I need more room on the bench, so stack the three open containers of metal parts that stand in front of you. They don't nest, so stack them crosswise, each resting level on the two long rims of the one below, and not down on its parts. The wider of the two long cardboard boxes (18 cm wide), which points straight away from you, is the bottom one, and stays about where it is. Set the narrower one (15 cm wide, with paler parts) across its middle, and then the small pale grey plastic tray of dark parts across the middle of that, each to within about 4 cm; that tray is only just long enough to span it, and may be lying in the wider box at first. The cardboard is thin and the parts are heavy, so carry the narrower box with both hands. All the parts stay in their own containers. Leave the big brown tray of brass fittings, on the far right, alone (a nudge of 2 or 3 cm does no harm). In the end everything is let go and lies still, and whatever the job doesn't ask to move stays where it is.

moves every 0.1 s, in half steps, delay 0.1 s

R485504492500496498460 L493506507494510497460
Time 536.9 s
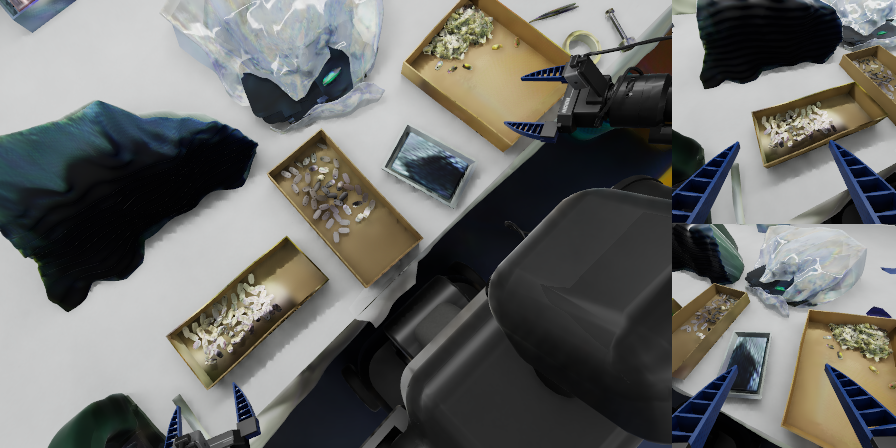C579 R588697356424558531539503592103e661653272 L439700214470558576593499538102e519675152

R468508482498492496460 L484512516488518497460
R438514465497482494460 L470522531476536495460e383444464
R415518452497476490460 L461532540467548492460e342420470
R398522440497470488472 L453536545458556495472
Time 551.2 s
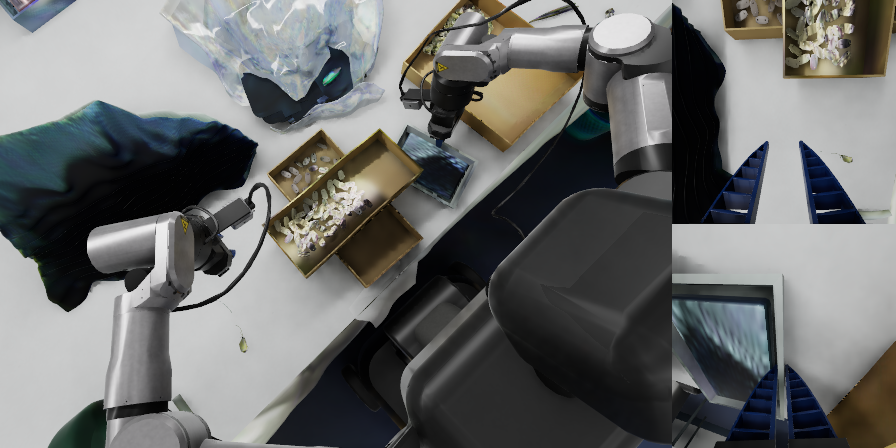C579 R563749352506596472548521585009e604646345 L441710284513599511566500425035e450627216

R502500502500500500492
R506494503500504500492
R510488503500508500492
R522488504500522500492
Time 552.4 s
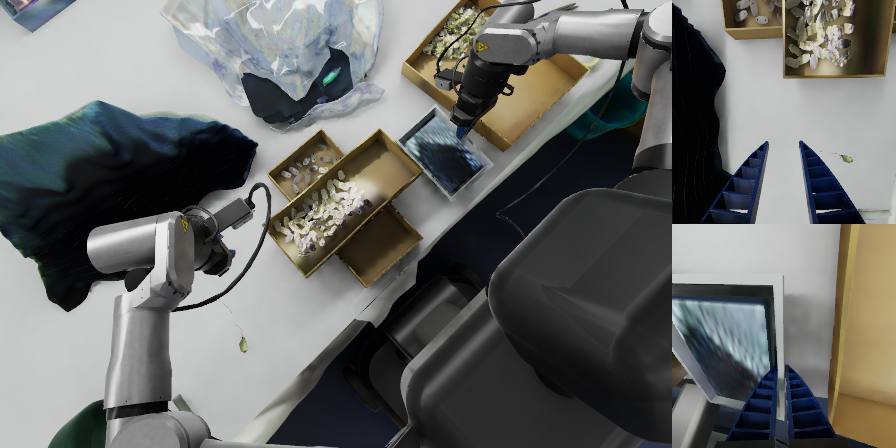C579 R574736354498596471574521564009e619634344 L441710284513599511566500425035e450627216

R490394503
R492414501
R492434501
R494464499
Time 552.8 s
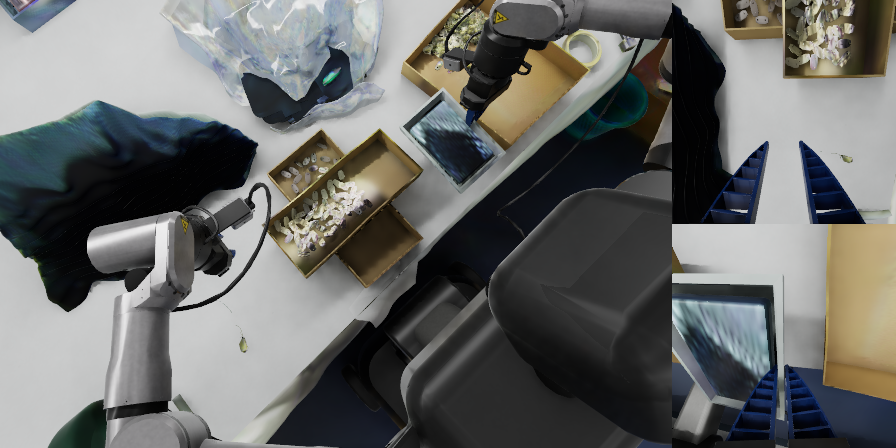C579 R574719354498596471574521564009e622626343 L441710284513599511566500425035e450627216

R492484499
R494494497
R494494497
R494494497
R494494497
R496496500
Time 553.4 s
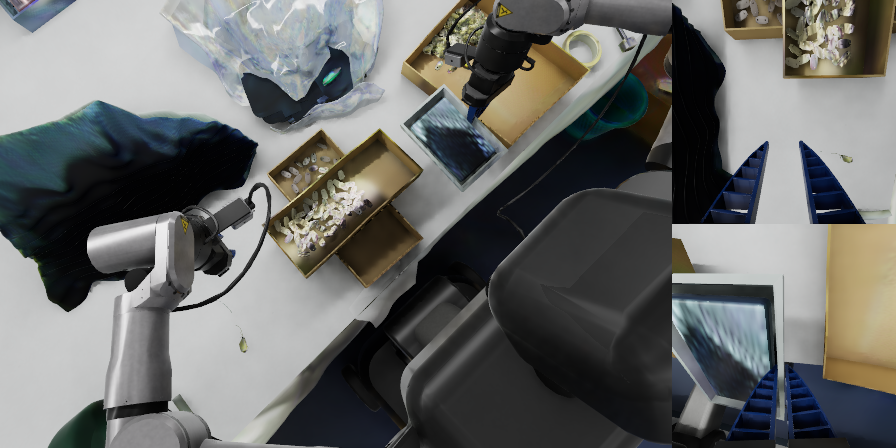C579 R573718354498596471574521564009e623624343 L441710284513599511566500425035e450627216

hold
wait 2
R485496492
R472494485
R441490469
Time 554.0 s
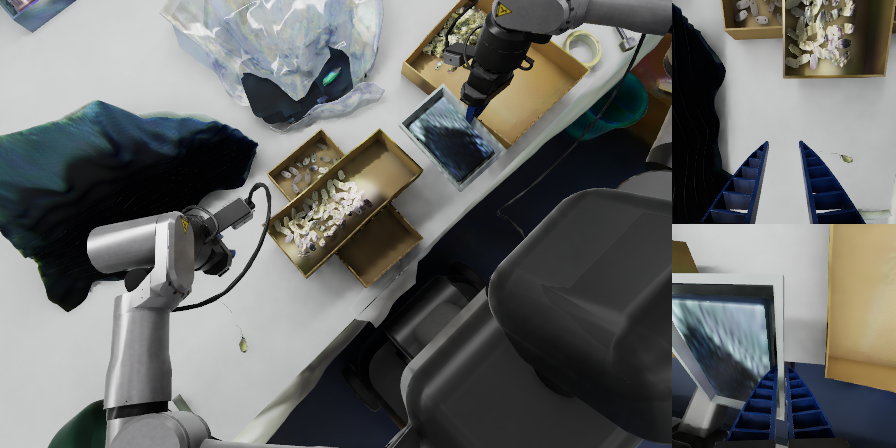C579 R571717353497596471574521563009e621625344 L441710284513599511566500425035e450627216

R420486459
R397486446
R388490441
R382496436
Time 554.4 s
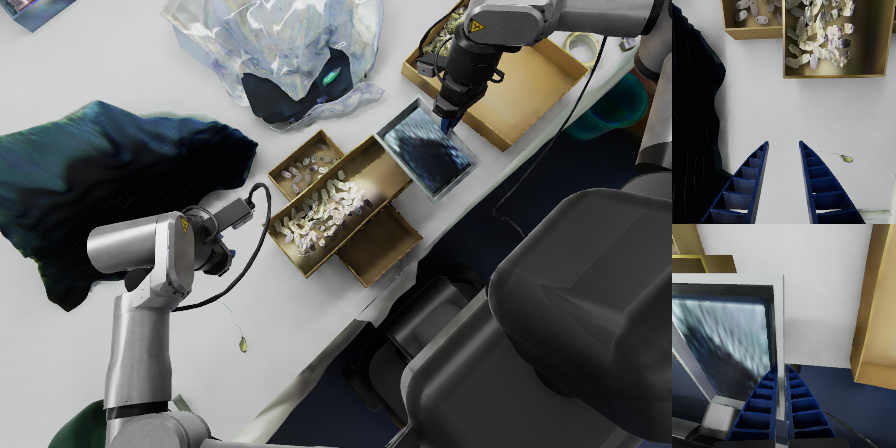C579 R552714343497596471575521563009e611628346 L441710284513599511566500425035e450627216

R384500436e404512511
R386502439e397506504
R386502443
R392506445
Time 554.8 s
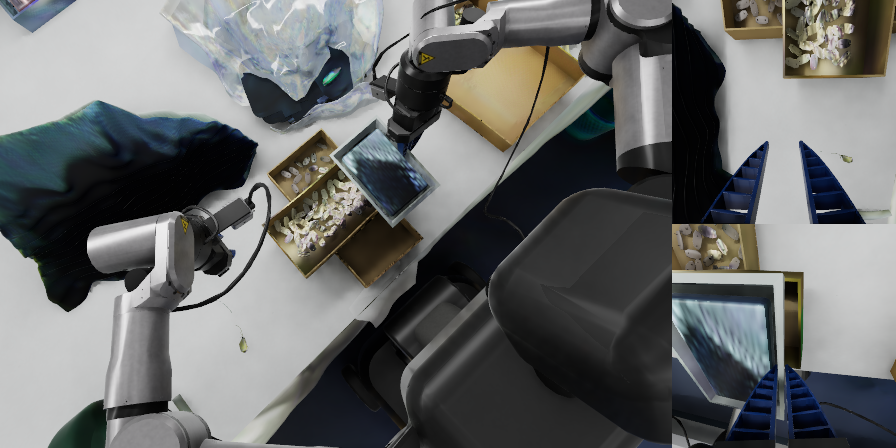C579 R532714333497596471574521563009e595631347 L441710284513599511566500425035e450627216

R401512446
R432524462
R455534475e445500486
R481534492e469492492
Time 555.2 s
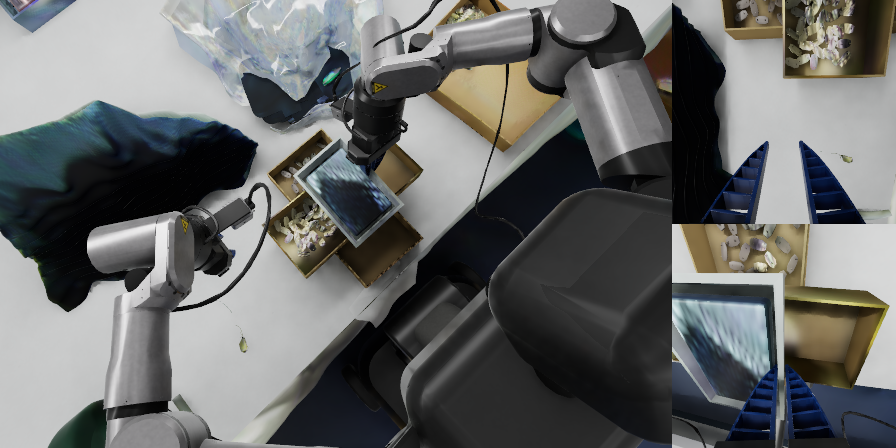C579 R515718323497595470574522563009e579634345 L441710284513599511566500425035e450627216

R494526499
R500516500
R498508498
R500504498
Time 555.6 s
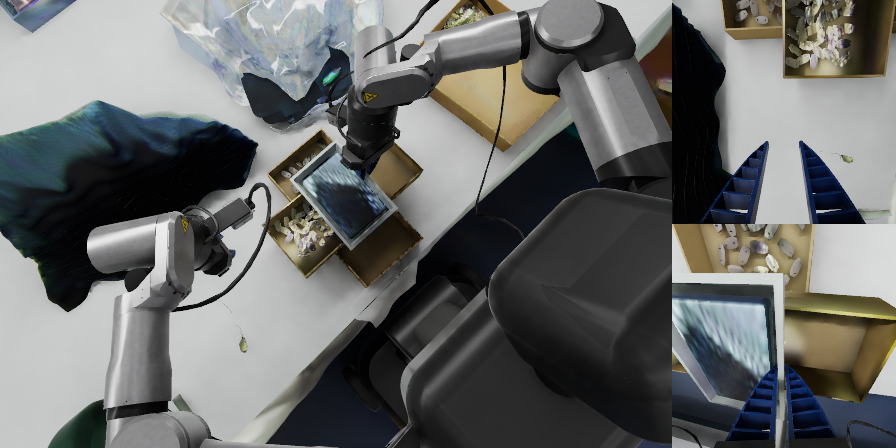C579 R514721323497596471574522564009e576634344 L441710284513599511566500425035e450627216

R500504498
R500504498
R500504498
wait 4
R500500500500498500514
R500500500500500500507
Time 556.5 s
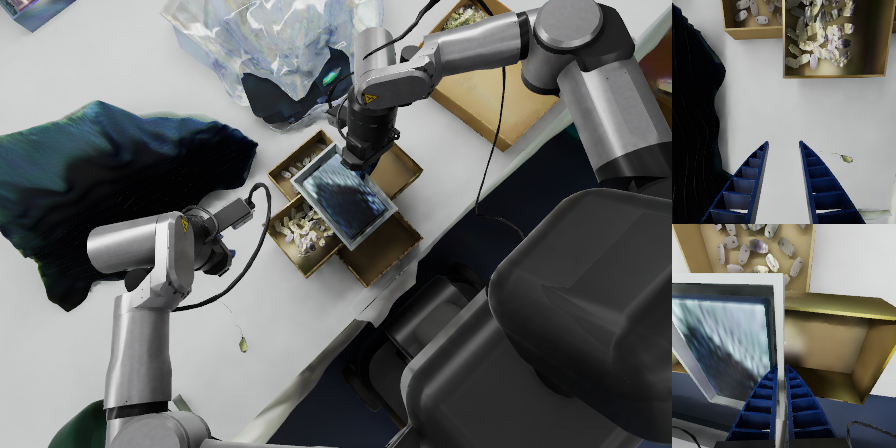C579 R514721323497596471573522564010e576634344 L441710284513599511566500425035e450627216

hold
hold
hold
hold
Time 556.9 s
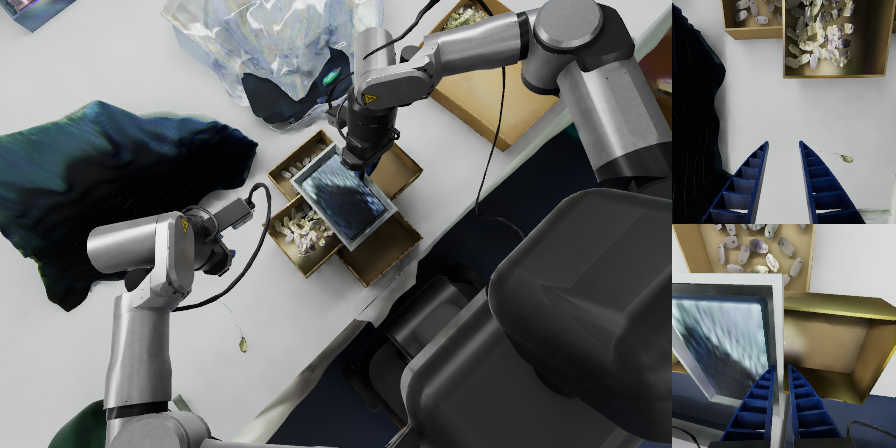C579 R514721323497596471574521564015e576633344 L441710284513599511566500425035e450627216

hold
R502486502
R504472504
R507456509
R511450511
R507468509e504464502
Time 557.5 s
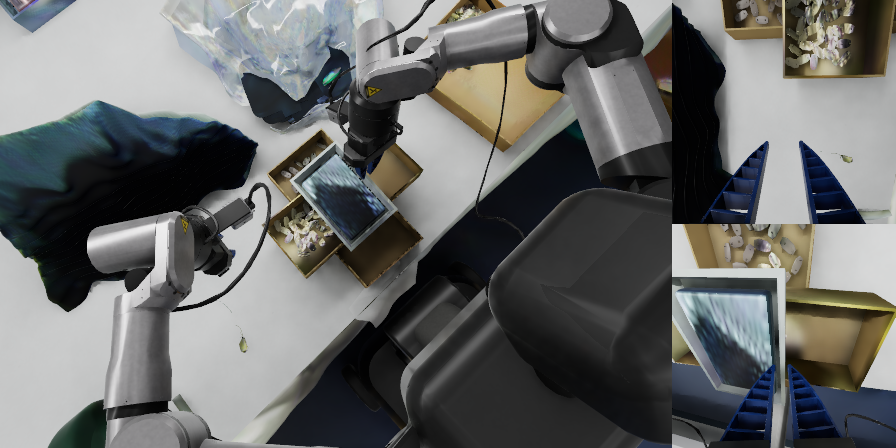C579 R515715323497595470574522564015e577631345 L441710284513599511566500425035e450627216

R501488506e498476500
R505502509
R505502507
R506502505
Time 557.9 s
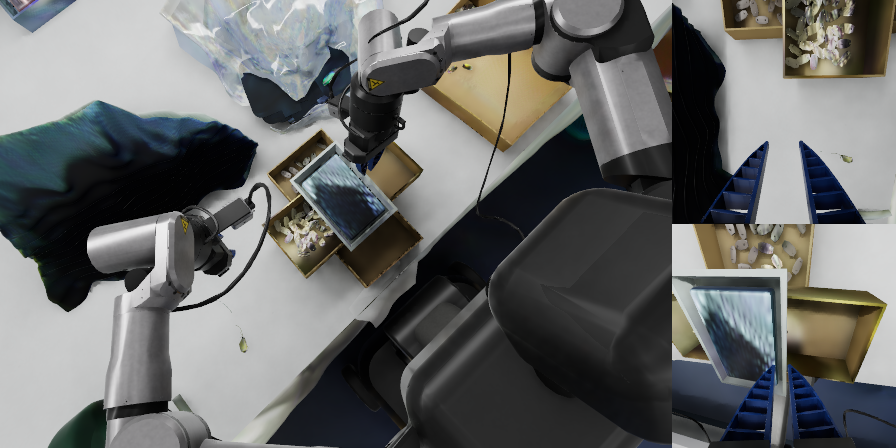C579 R515712323497595471574522564015e577627345 L441710284513599511566500425035e450627216

R506502505
R504500504
hold
hold
hold
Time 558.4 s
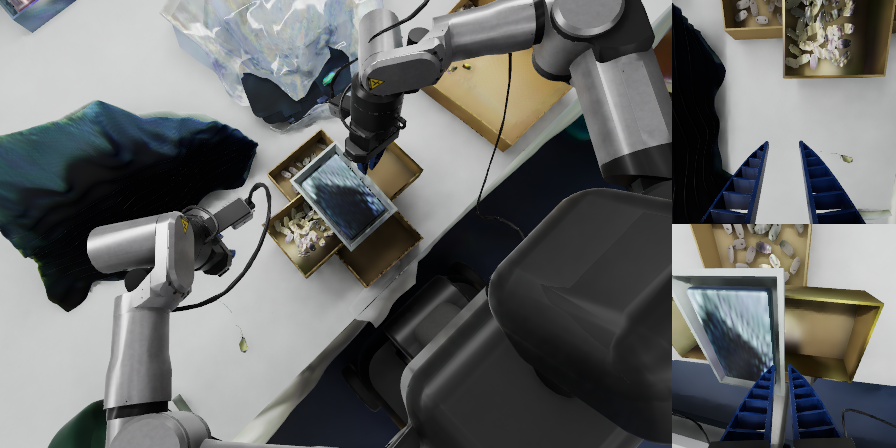C579 R515712324497596471574522564015e578627345 L441710284513599511566500425035e450627216

hold
R515496514500494500540 L500500500500500498540
R529492525500490500540 L500500500500500498540
R551486544500488500540 L500500500500500500540
R566480554500482500540 L502500500500500500534
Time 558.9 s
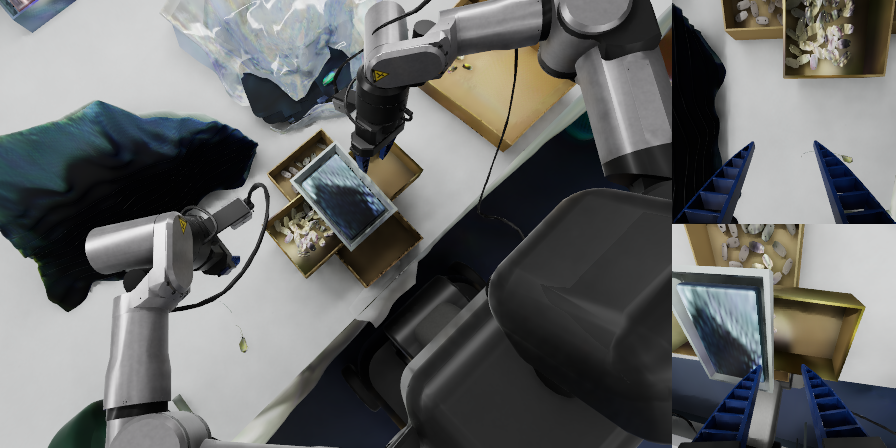C579 R521711329499596471569521570059e582625346 L441710284513599511566500425079e450627216

R572478561498482500540e545470507 L500500500500500500522
R568478558498482500528e540468505 L500500500500500500509
R555484551502488498512
R540488535500492500500 Le502486504
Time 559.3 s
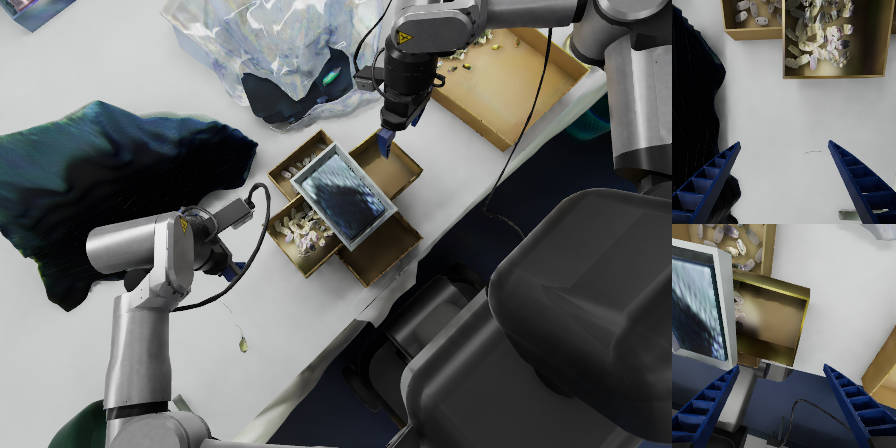C579 R534707341503596472559521578102e589621347 L441710284513599511566500425100e450627216

R519494514 Le502486504
R506498505 L496500500
R498500496
R498500496
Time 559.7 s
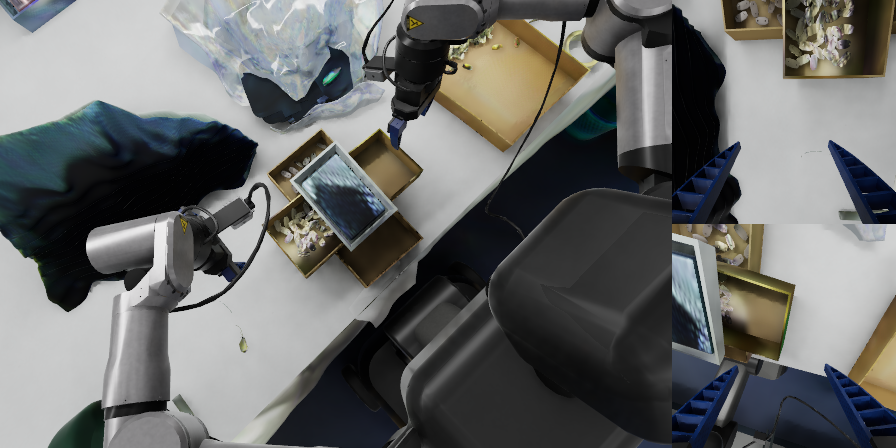C579 R537706344504596472557521579102e592620348 L441710284513599511566500425100e450625216

R498500496
R498500496
R498500496
hold
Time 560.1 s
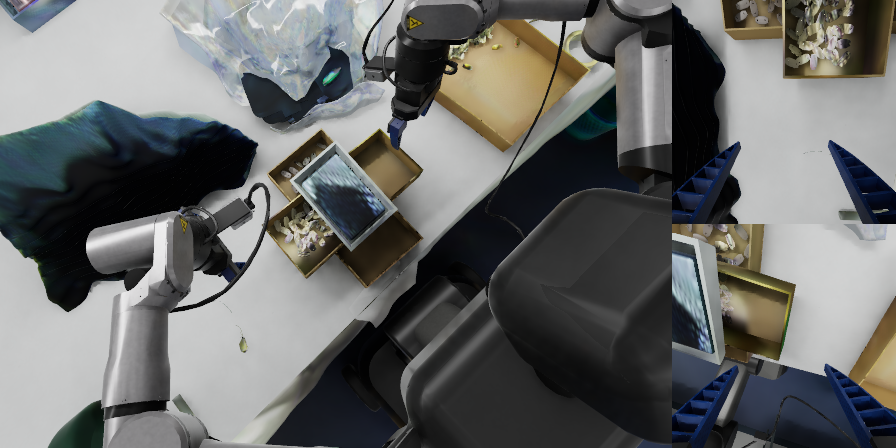C579 R537706343504596471558521579102e592620348 L441710284513599511566500425100e450625216

hold
hold
hold
hold
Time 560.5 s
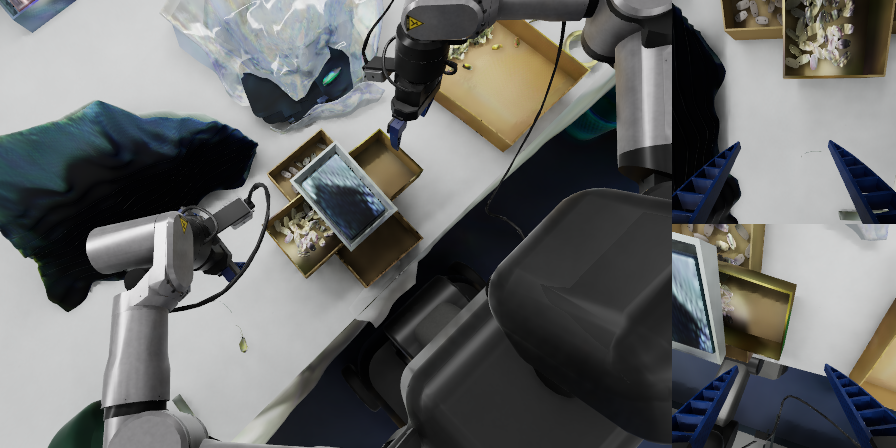C579 R537706343504596471557522579102e592620348 L441710284513599511566500425100e450625216

hold
hold
hold
hold
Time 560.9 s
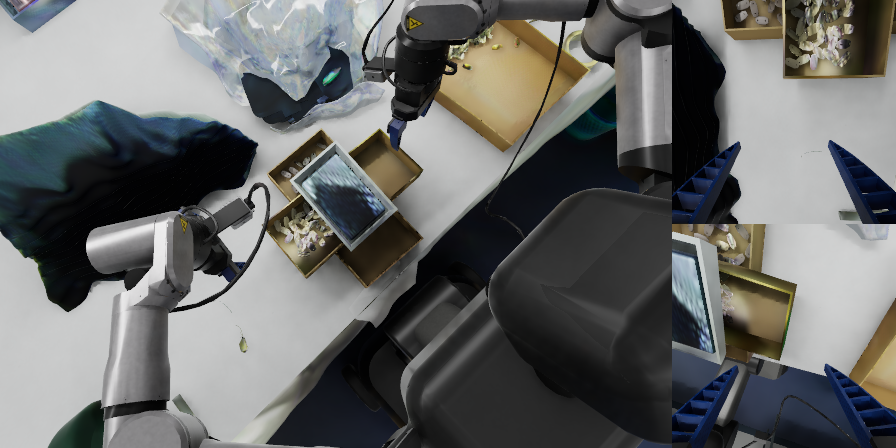C579 R537706343504596471557522579102e592620348 L441710284513599511566500425100e450625216

hold
hold
hold
hold
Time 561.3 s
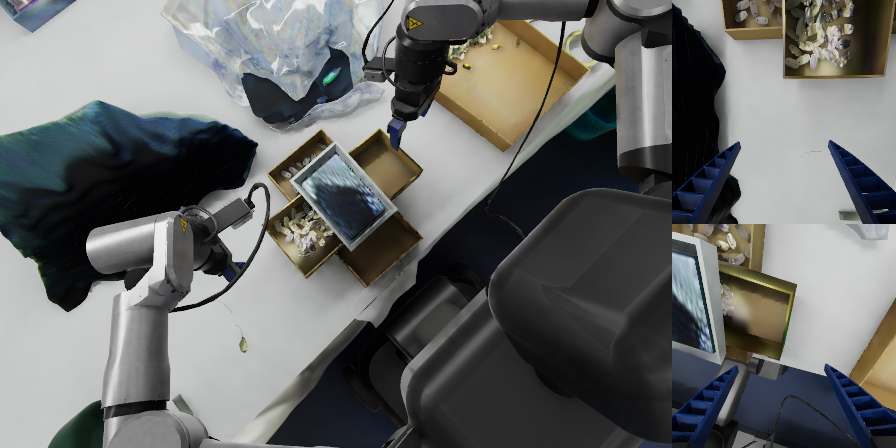C579 R537706343504596471557522579102e592620348 L441710284513599511566500425100e450625216

done
